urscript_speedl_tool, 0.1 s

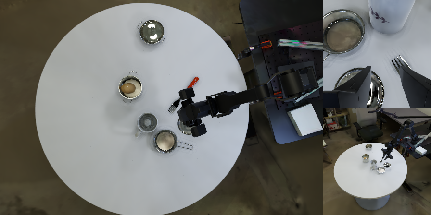R 80 1375 16, -58 80 -18, -30 0 95, 32. Camera 1468, 0 100 4, 100 0 0

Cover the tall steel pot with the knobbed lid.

speedl(in_tool([-0.131, -0.128, 0.027, 0.17, -0.05, -0.15]), a=5)
rq_move(159)
